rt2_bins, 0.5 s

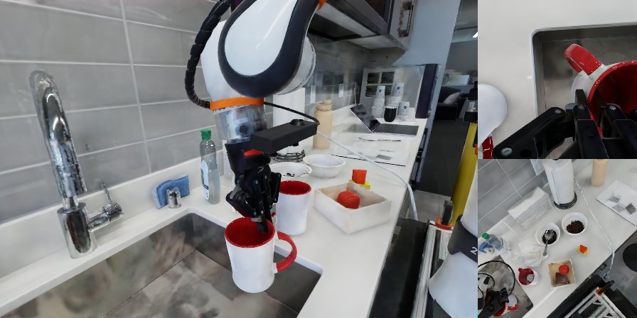R 317 156 100, -25 -2 -97, 3 100 -3, 8. Camera 97 456 353, 65 -70 -31, -74 -67 -4

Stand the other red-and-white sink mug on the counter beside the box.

0 105 87 141 128 128 143 255
